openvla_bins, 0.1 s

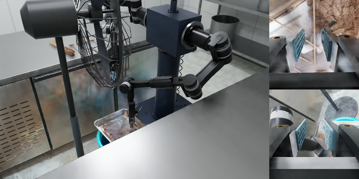R -124 -76 1494, 5 95 -30, -65 26 71, 28. L -24 239 1646, 1 83 56, 19 55 -81, 28. Camera 1522, 0 -83 -56

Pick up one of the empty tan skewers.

128 128 128 128 128 128 88 128 128 129 128 128 128 88
